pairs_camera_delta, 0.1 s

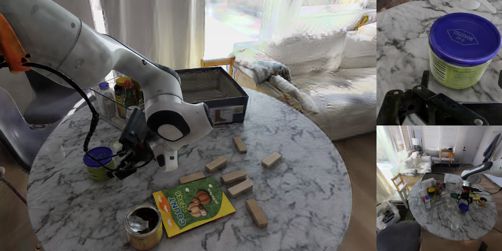R -229 120 756, -83 42 36, 8 -56 82, 90. Camera 573, 1 -81 -58

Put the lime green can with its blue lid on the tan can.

position x=-13 y=+4 z=+1 rotation rx=+1.1 ry=+0.2 rz=-1.6
